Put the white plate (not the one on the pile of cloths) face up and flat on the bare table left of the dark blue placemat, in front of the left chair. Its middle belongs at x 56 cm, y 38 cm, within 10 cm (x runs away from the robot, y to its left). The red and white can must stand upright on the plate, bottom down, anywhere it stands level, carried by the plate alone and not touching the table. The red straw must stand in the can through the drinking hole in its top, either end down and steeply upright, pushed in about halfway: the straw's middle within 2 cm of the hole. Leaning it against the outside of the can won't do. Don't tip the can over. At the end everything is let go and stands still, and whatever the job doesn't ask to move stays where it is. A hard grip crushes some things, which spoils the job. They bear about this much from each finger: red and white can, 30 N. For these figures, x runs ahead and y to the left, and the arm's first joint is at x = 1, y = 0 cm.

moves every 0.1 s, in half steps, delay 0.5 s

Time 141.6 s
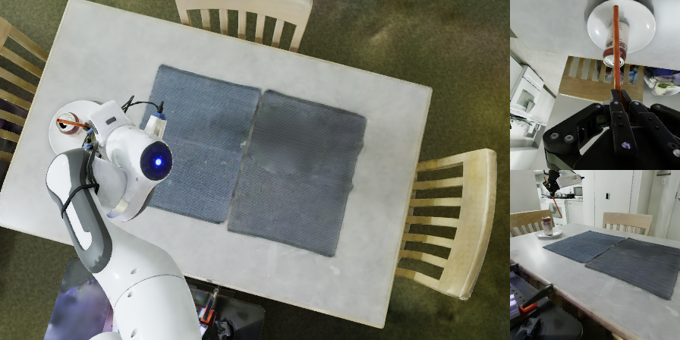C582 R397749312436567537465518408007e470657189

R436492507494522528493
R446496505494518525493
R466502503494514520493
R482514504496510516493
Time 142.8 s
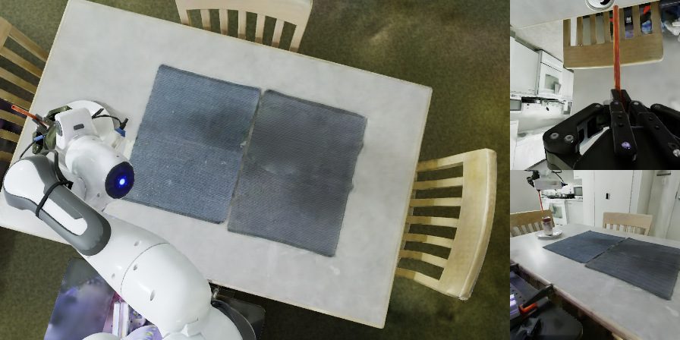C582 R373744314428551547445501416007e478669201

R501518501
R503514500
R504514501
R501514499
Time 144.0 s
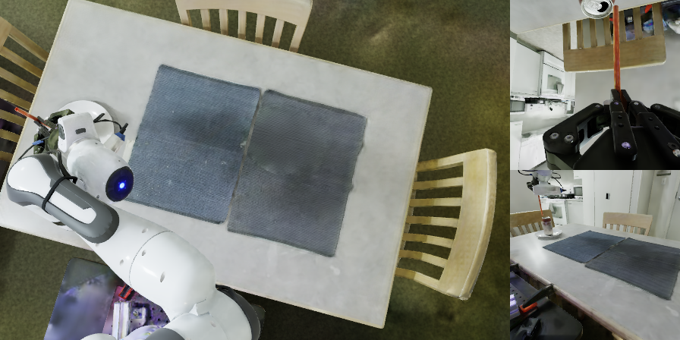C582 R372749314428550549444500417007e480674206

R486506525
R483508534
R481510538
R483508539
R487506538
R490504535
R494502531
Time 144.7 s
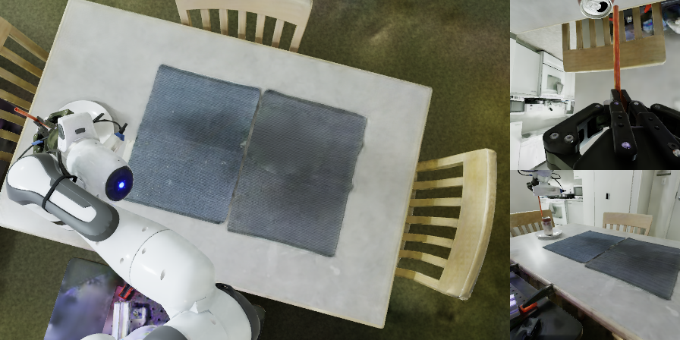C582 R370750315428550549444500417007e479675208

R496506524
R497510520
R498510516
R498506516
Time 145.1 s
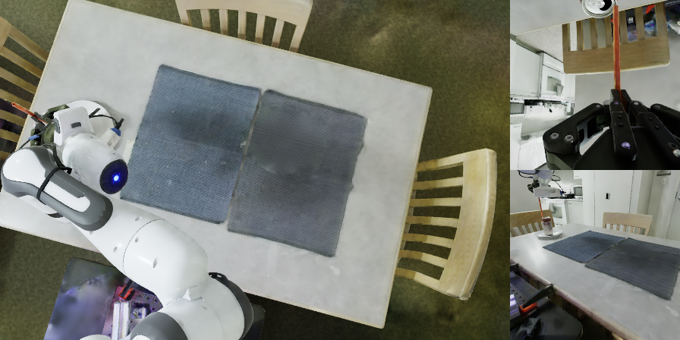C582 R368752319429551548444500417007e477676212

R498500516
R498496516
R498494516
R498494516
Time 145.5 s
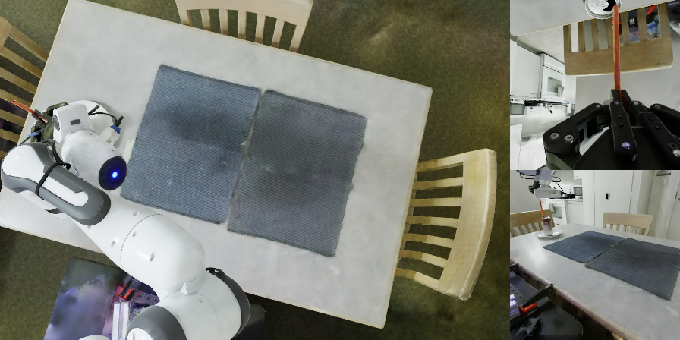C582 R368754320429551549443500418007e476677213

R497496514
R499498510
R497498506
hold
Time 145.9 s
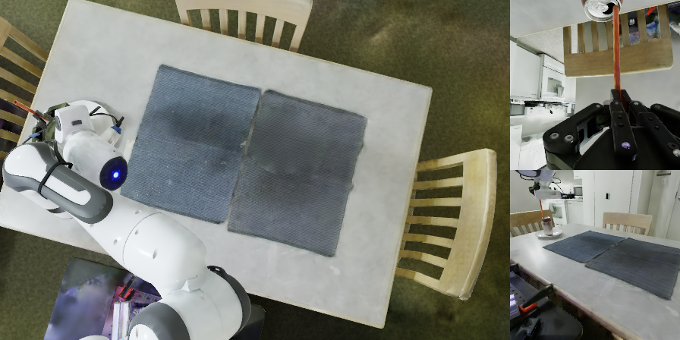C582 R368754320429551549443500418007e476678214

hold
hold
hold
hold
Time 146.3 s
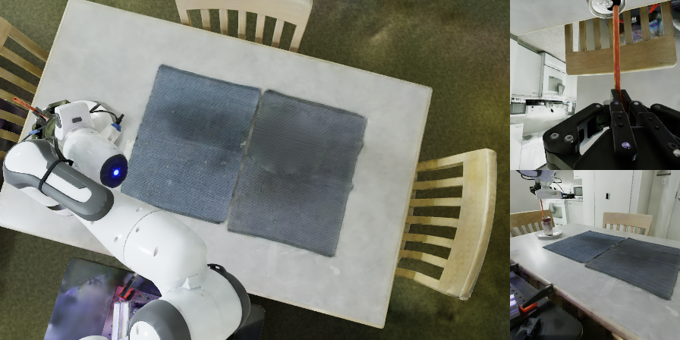C582 R368754322429550549443500418007e476678215

R500504497
R500508497
R500514497
R497518497
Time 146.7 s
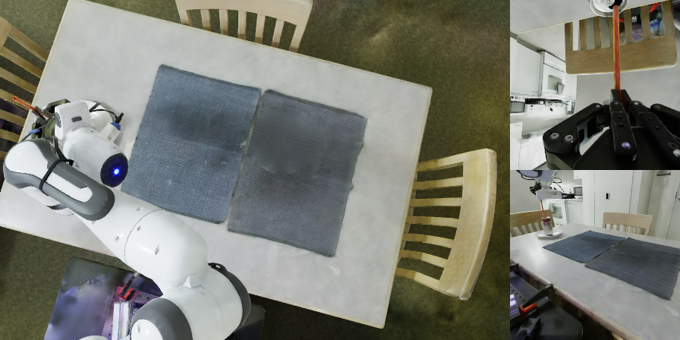C582 R367754322429550549443500418007e476679215

R497520497
R497522497
R499518499
R500518500
R500518500
R500518500
R499518501
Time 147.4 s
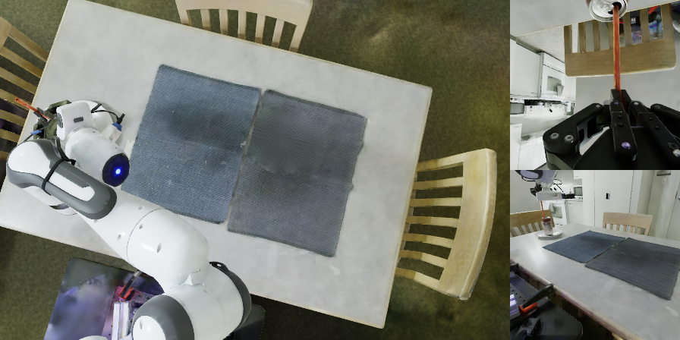C582 R367756322428550549444500417007e476680216

R499518501
R499516501
R499518501
R500518500
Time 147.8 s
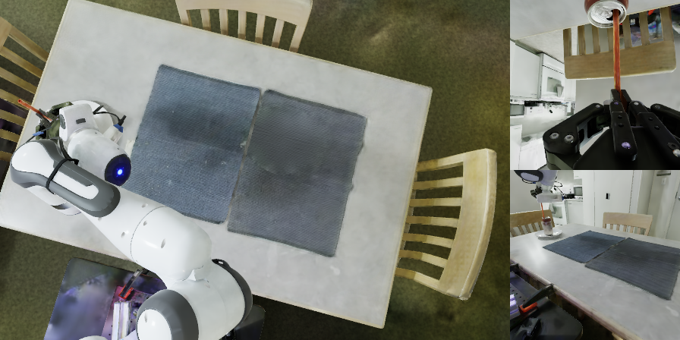C582 R367759322428550548444499417007e477682217

R501516501
R500516503
R500518503
R500516503
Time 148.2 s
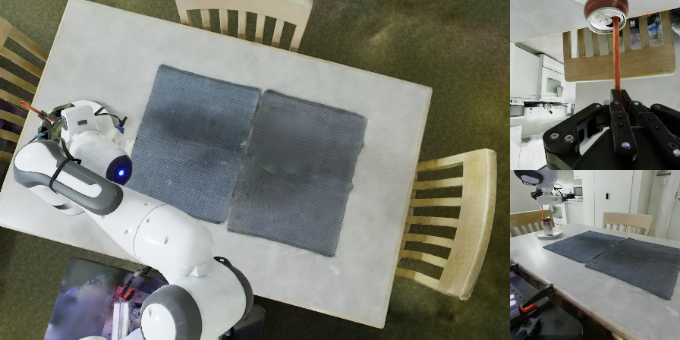C582 R367761322428550548444499417007e478685218

R499518501
R500518503
R500516503
R500516503
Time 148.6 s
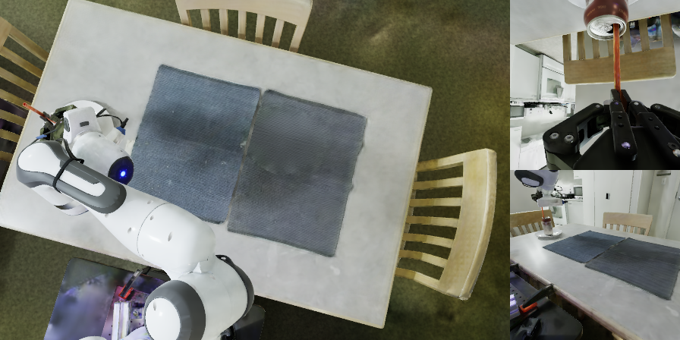C582 R367764321428550548444499417007e479687219

R500516503
R500514503
R500516503
R500516503
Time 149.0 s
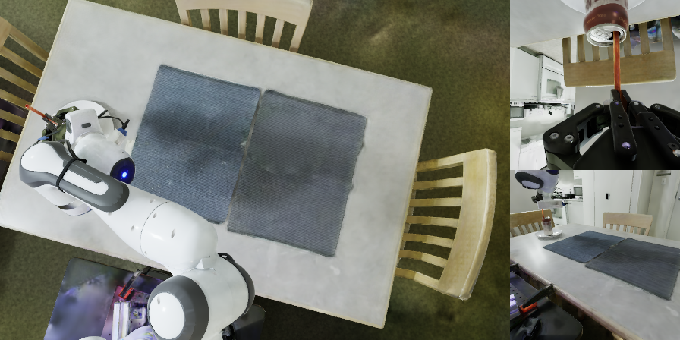C582 R367767321428550548444499417007e479690220

R500516503
R500516503
R500518503
R500516503
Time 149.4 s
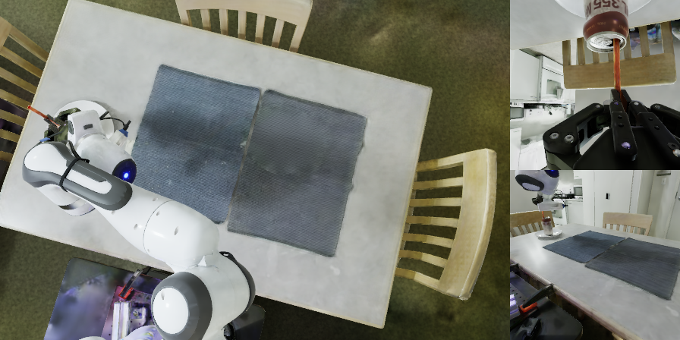C582 R367769321428550548444499417007e480692221

R500516503
R500516503
R500514503
R500516503
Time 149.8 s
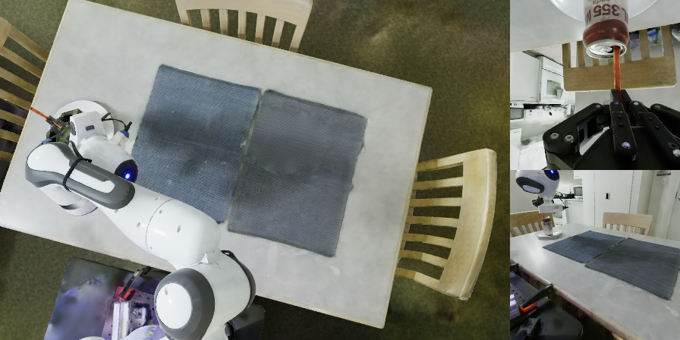C582 R367772321428550548444499417007e480694222

R500516503
R500516503
R500516503
R500516503
